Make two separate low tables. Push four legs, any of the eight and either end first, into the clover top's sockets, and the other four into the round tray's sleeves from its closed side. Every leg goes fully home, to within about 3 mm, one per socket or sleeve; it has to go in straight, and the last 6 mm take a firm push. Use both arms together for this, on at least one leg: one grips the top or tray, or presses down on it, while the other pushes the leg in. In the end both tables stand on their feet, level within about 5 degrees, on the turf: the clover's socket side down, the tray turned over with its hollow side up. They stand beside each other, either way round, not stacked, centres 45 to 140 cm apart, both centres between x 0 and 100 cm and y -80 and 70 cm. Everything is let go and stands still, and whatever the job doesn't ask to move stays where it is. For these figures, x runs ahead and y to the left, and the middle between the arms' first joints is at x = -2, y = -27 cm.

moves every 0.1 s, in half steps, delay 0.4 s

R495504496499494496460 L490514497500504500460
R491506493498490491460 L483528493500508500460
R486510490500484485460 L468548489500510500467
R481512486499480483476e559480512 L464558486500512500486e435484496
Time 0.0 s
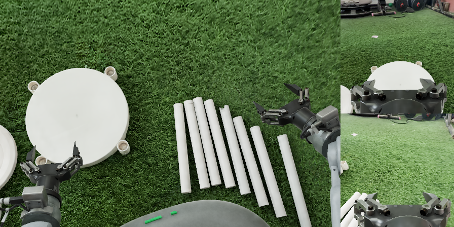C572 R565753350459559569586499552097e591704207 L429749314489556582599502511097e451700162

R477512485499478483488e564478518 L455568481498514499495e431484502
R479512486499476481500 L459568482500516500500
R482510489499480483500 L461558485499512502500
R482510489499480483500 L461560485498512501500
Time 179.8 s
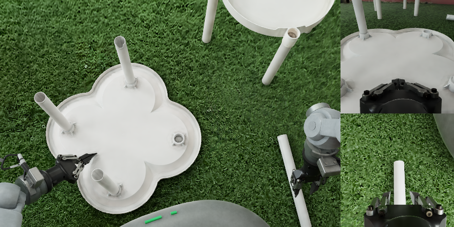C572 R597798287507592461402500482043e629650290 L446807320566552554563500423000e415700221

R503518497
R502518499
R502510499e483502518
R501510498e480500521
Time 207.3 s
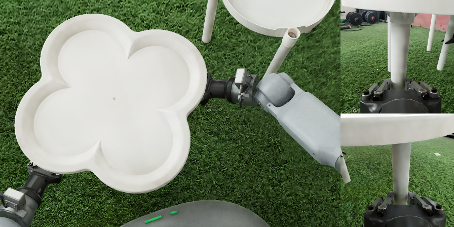C572 R499770360411541521525503597028e605694275 L430769321530541586595498468029e382666206

R495508505 L498514501
R495508505 L497516503
R496508505 L498516501
R496506505 L500512500
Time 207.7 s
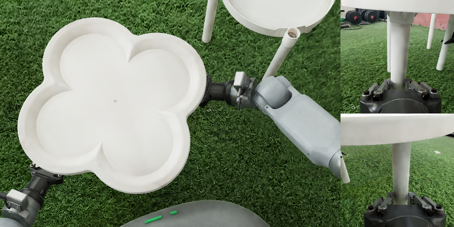C572 R499774360411541521525504597028e603696275 L431773321530541586595498468029e384670207

R499506504 L502506501
R501506502
R502506501
R502506501
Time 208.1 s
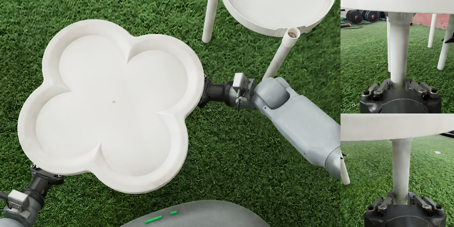C572 R498776361411540521525503597028e601696276 L430776321530541586595498468029e386672207

R502504501
R502504501
R502504501
R502504501
R502504499
R502504499
R502504499
R502504499
R502504499
R502504499500500500533 L500498500500500500532
R502504499500500500533 L500498500500500500532
R501502498500500500529 L500500500500500500528
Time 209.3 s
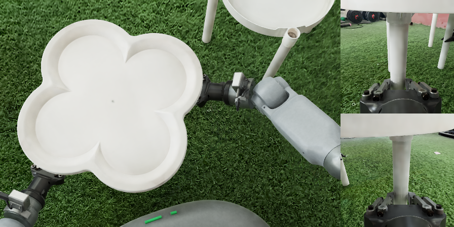C572 R498776361411540522525503597028e600696276 L430777321530541586595498468028e386673207

R492492498499498502510 L496502499500500500511
R494492498 L496502499
R496494501
R496496501
R498496501
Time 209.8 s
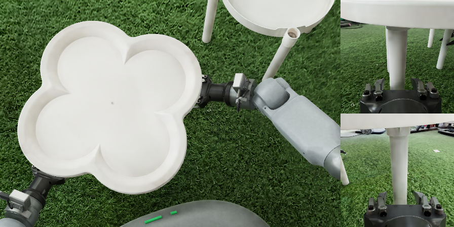C572 R499777361411541522525503597059e600696276 L431776321530540586595498468058e386673207

R516494496 L493498481
R536492491 L487494463
R562494486 L481494443
R573492485 L481492433
R555494490 L487496449
